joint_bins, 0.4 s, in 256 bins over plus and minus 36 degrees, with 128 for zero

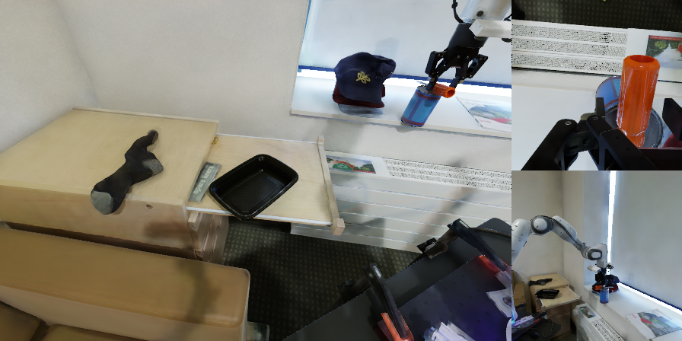R joints -36 31 -4 -100 2 128 -13, 505 -416 173, -4 2 -100, 48 87 0, 60. Camera 140 375 406, 67 -34 -66, -42 -91 5

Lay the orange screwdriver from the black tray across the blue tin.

128 104 127 124 127 109 127 218
